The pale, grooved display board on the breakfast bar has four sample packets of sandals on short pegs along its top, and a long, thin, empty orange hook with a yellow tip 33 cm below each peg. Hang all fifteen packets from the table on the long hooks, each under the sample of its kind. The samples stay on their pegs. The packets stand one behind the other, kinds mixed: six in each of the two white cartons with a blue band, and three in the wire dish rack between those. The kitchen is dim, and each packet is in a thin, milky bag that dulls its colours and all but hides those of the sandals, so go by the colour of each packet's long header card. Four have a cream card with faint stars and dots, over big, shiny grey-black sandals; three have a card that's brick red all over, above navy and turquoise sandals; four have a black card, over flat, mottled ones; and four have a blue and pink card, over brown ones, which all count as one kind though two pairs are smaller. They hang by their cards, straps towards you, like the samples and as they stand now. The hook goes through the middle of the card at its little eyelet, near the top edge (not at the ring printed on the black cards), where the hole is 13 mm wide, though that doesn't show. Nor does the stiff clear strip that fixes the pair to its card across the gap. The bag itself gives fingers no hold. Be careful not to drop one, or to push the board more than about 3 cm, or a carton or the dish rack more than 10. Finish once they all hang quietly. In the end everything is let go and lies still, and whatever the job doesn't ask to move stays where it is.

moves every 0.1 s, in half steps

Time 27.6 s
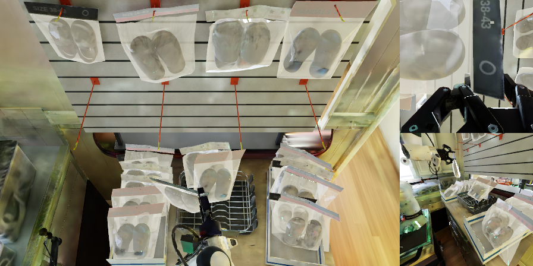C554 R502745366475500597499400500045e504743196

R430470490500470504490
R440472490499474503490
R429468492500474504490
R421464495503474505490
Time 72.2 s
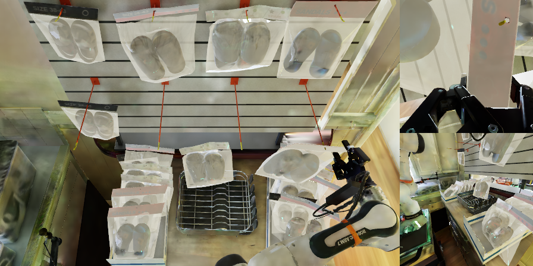C554 R624716396474493596526403500053e532731281

R503510524
R504508518
R504506514
R502504511
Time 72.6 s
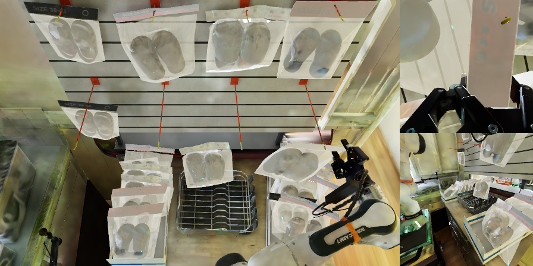C554 R624717397474493596526403500053e533731282

R504502510
R504502510
R503502508
R501502506
hold
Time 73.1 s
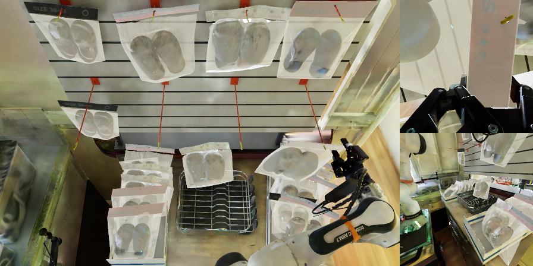C554 R624718398474493596526403500053e533732282

hold
hold
hold
hold
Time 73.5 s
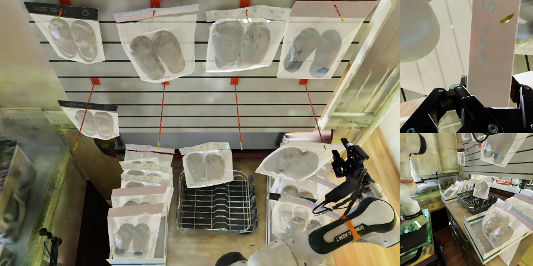C554 R625718398475493596525403500053e533732283

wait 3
R500502514
R499502529
R500502557
R501504582
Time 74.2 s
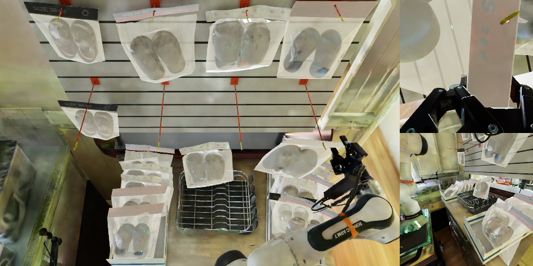C554 R624717402474493596526403500053e534733285

R502504572
R505504579
R507500583
R507498583
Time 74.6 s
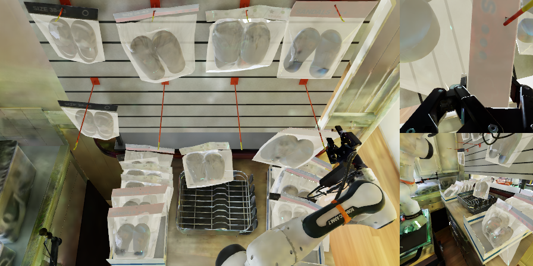C554 R624718414475493596526403500053e537738291

R507498578
R507498568
R509496556
R509494544
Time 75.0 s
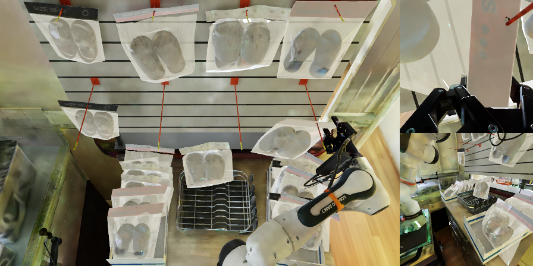C554 R623719425475494597526404501053e540744297

R508496532
R509496525
R510496520
R509496518
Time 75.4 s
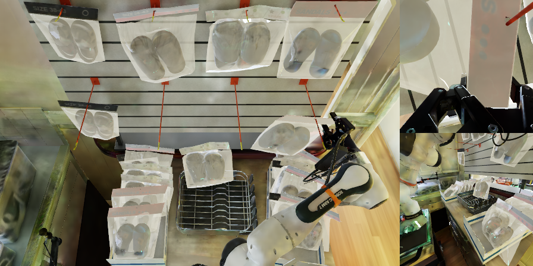C554 R623719429475494597526403501053e542748300

R509496518
R509496518
R510496515
R511496510
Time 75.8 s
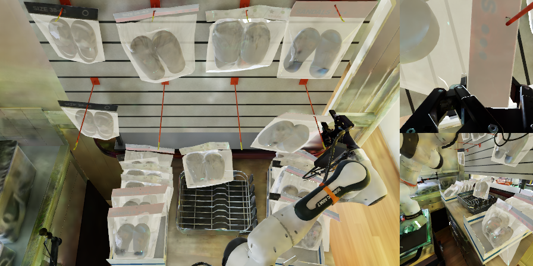C554 R623719432475494597526403501053e544751301

R509496504
R509496499
R510496496
R510496496
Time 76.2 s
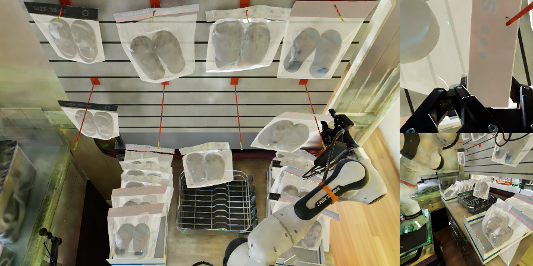C554 R623718433474494596526403501053e545752302

R510496496
R508496495
R508498495
R507500496
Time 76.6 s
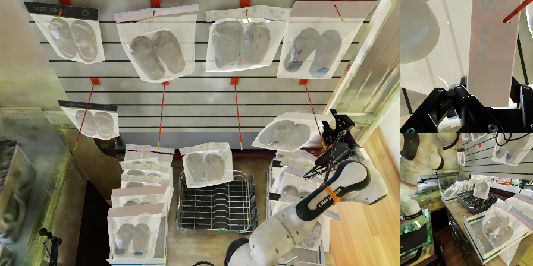C554 R624718432474493596526403500053e546753302

hold
hold
hold
hold
R498502501500500500524
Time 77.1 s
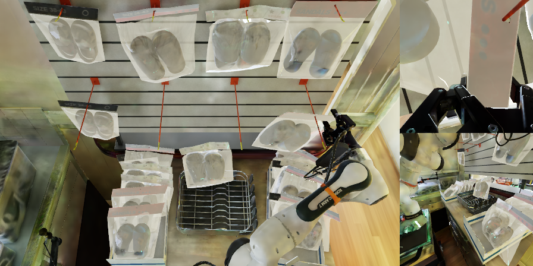C554 R625718432474493596526403500053e547753301

R500502500500500500524
R500502500500500500524
R500504500500500500517
R500506500498500501508
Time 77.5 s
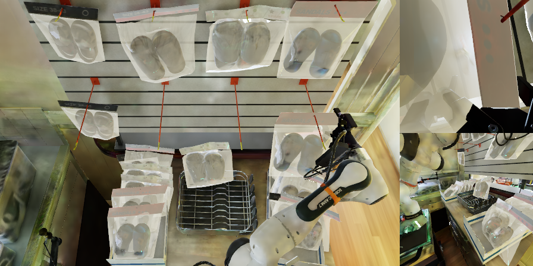C554 R625717432474493596526403499077e547753302

R500506500
R500506500
R500506500
R500506500
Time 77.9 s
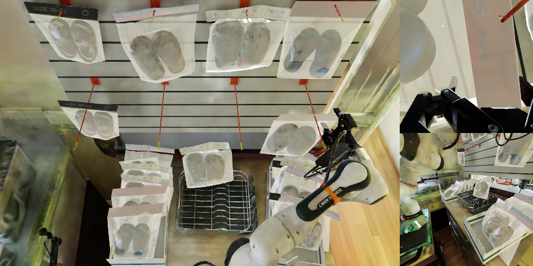C554 R625717432474493596526403500077e547753302

R500506500
R499504498
hold
R503502482
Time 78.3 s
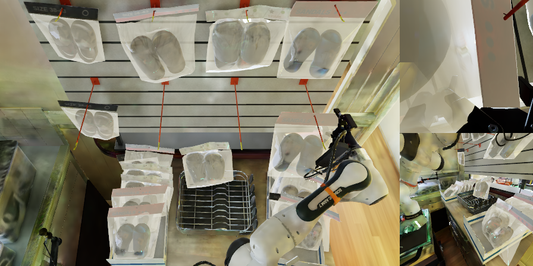C554 R625718432475493596526404500077e546753301

R507502465
R507506436
R506508411
R499506411502496496500
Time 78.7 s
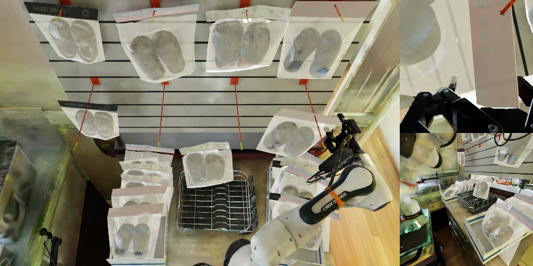C554 R628720426476494597528404501077e545749299

R487512404504496495500
R480518400504496495500
R475526395504496495500
R471520416505496497500
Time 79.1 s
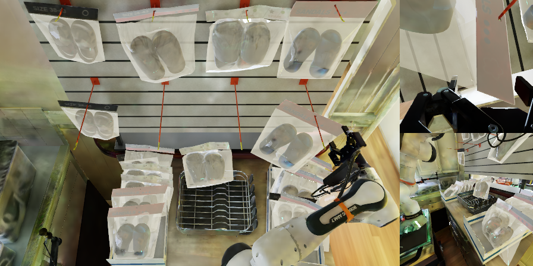C554 R629723414475495597527404502077e541741292

R469520416505498497500
R465522411505498497500
R466524401504498495500
R470514418505498497500
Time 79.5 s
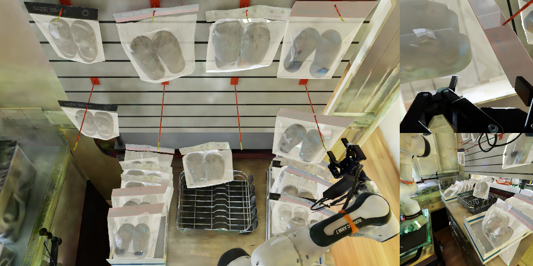C554 R628728403475496597528404503077e536735286

R453514421502500496500
R434516425500500496500
R424518427497502495500
R412518439495502492500
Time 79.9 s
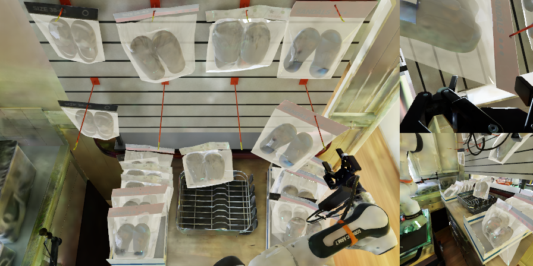C554 R621732395474500597528404507077e530729278

R404518452494502490500
R398520462491502489500
R394524474490498485500
R395526483488496481500
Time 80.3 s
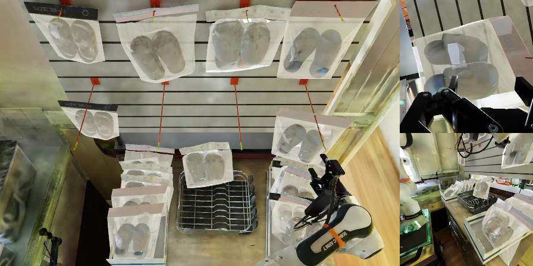C554 R607737392473509596523404515077e522723267

R398528488489494479500
R427518489494496483500
R431520491493494481500
R432528493492492479500
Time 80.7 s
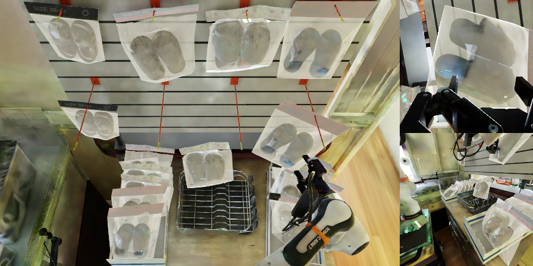C554 R594741393470518594515404523077e517721261

R423534498488492477500
R441522497493494481500
R441524499493492481500
R440532498492490479500
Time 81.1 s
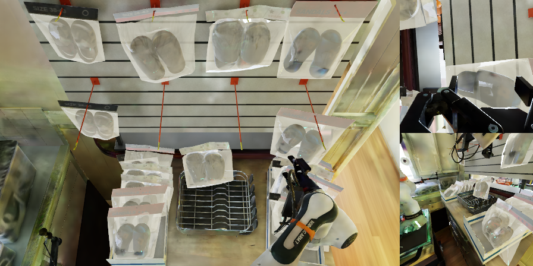C554 R584747395467528590506405531077e514721258

R433542502488488477500
R448530500493490481500
R447530502491488482500
R446536501490486480500
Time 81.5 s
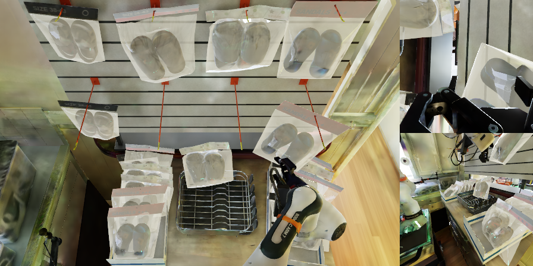C554 R574754396463538585496408539077e513720257

R438544503488484477500
R456530501493490481500
R454534503492488484500
R451540500491484482500
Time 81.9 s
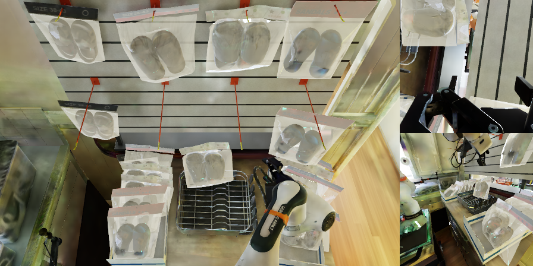C554 R565761398460547579485412545077e512720257

R446544501489482483500
R458532500493484485500
R465528501494486487500
R474526500495488489500
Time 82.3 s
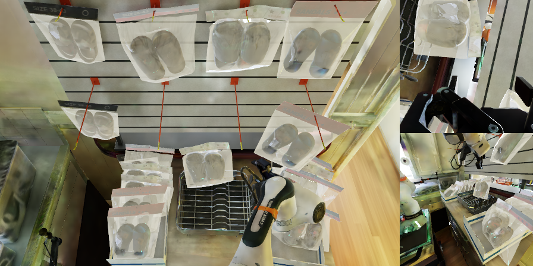C554 R557767399457555572476416549077e511720257

R478524502495488489500
R480522503496488490500
R486518504497490492500
R490516504497492492500
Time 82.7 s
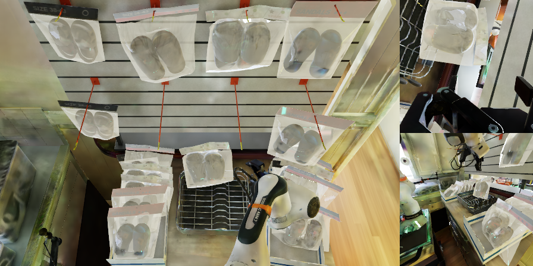C554 R553771399456559568471419551077e511720258

R494514501499492494500
R494512501499492494500
R494512501499492494500
R494512501500492496500
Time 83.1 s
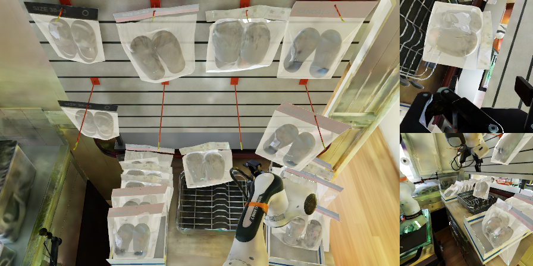C554 R551773400456561566468421552077e511720259

R498506501501494497500
hold
R504500500
R506498499
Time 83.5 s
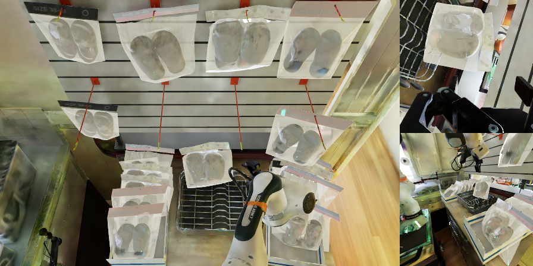C554 R550774400456562565467421552077e511720259

R506498499
R506498499
R506498499
R504498500
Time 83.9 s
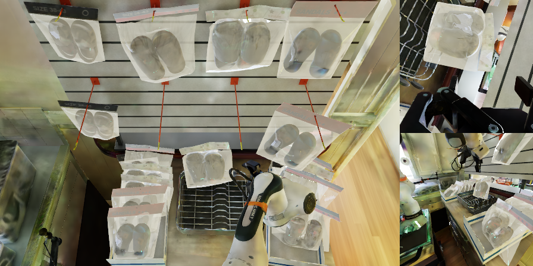C554 R550774400455562565465421551077e511720259

hold
R499496503
R500496504
R499496506
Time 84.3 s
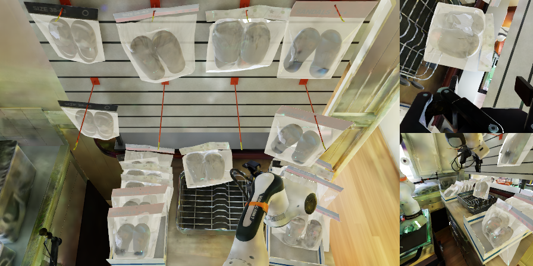C554 R551774399455562565465421551077e511720259

R500498504
hold
hold
hold
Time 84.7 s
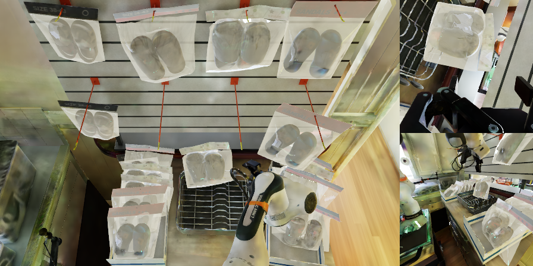C554 R551774400455562565465421551077e511720260

hold
hold
hold
hold
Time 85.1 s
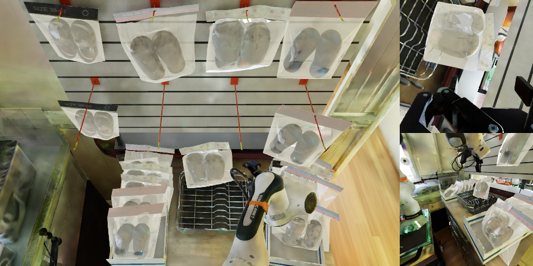C554 R551774400455562565465421551077e511720260

hold
hold
hold
hold
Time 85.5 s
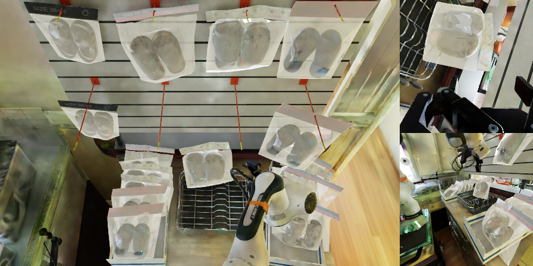C554 R551774400455561565465421551077e511720260

hold
hold
hold
hold
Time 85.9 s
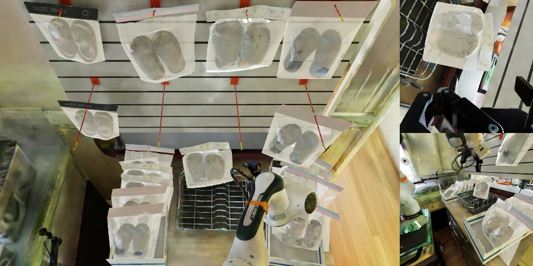C554 R551774400455561565465421551077e511720260

hold
hold
hold
hold
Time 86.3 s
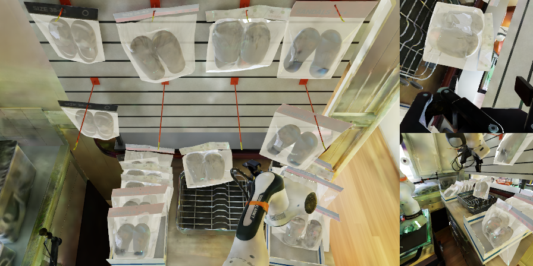C554 R551774400455561565465421551077e511720260

hold
hold
hold
hold
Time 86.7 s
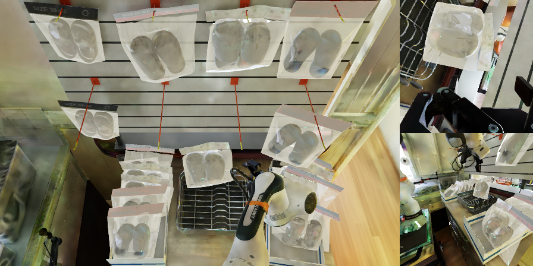C554 R551774400455561565465421551077e511720260

hold
hold
hold
hold
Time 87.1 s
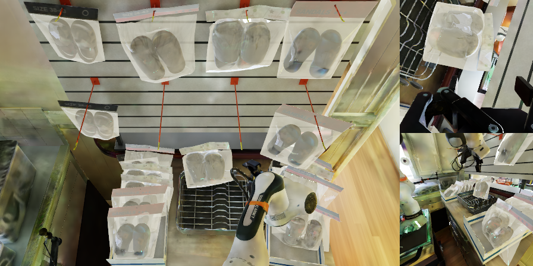C554 R551774400455561565465421551077e511720260

hold
hold
hold
hold
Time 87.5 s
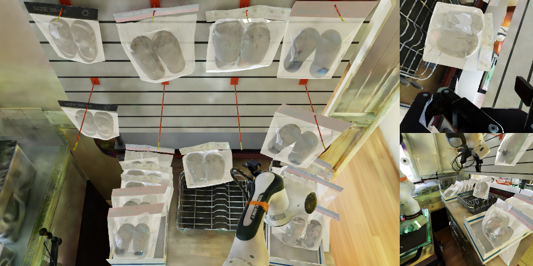C554 R551774400455561565466421551077e511720260

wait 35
R495504508502500499500e499500506
R483516534507498500500e500502523
R471536570515496502500e502506548
R465564607523496502500e509514579
R470596630527500505500e522522604
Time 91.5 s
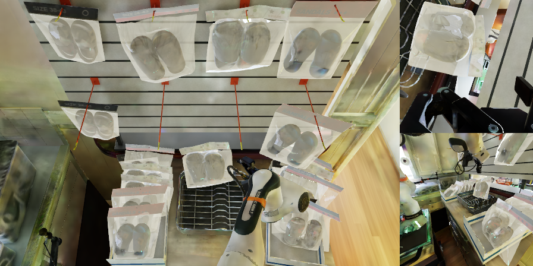C554 R544777408451554569468416543077e511721265

R475618638529504508500e538530613
R486622632528510511500e550536610
R497610615526514512500e558540596
R506584593525514513500e558538574
